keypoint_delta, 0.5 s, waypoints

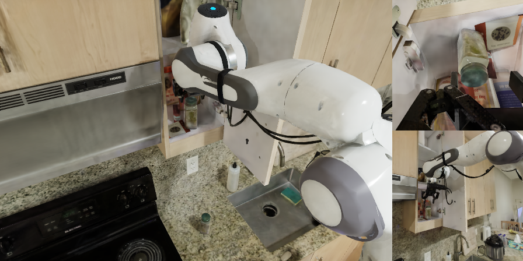R -14 482 809, -15 91 40, -95 -2 -32, 68. Camera 1276, 0 61 79, 100 0 0

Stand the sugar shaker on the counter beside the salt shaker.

R501492509499497503507500506
